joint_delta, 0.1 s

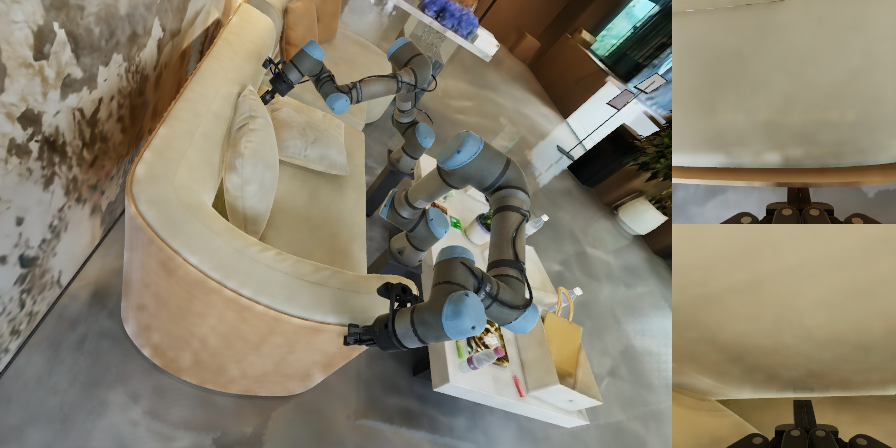R joints -54 -131 -70 -34 96 41, 770 126 587, 41 40 -82, 4 -90 -43, 0. L joints -12 -114 -73 -87 74 159, 339 889 645, 24 -15 -96, -96 -17 -22, 0. Camera 666 1246 1328, -25 -69 -68, -89 -10 44

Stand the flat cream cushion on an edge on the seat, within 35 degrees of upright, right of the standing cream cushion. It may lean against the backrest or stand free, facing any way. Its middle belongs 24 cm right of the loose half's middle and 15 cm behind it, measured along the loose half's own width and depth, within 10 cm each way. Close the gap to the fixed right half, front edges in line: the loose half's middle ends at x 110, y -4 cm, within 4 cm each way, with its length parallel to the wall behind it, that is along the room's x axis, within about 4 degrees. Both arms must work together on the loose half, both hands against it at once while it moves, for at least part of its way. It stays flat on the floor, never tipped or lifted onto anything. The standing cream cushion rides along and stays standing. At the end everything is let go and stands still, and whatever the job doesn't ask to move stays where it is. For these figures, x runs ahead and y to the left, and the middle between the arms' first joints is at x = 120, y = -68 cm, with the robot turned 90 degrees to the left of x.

R509494497512486511501 L490480526490496505499
